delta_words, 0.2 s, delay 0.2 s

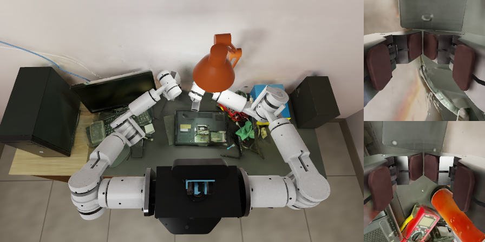R 104 1266 683, 11 89 45, 20 -46 86, 15. L -41 1270 734, 14 94 33, -34 35 -87, 15. Camera 1338, -1 93 38, 100 1 0

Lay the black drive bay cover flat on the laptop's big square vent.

R right 54 up 2 near 46 cw 2 tipleft 1 close 1 L right 59 up 2 near 43 tipnear 1 cw 2 tipright 3 close 1
